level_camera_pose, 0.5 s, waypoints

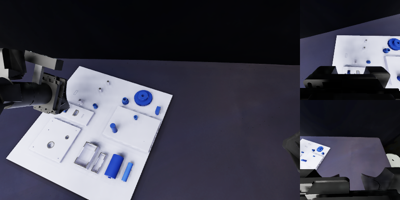R 259 305 94, 2 68 74, 100 0 -3, 73. L -287 488 286, 19 80 57, 94 2 -34, 26. Camera 538, -2 85 53, 100 3 0
R565576274502568574600500497073 L428622322519580557594502466026

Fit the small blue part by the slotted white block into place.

L451618323506589546599499489026
